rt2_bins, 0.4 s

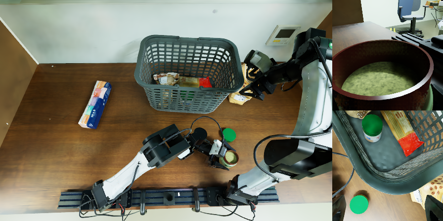R 356 -286 316, 39 40 -83, 83 -54 13, 86. L 145 -276 36, -48 -87 -5, -88 48 2, 88. Camera -18 27 802, 48 -2 -88, -2 -100 2

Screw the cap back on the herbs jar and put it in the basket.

0 106 112 102 124 134 130 70 128 128 128 128 128 128 66
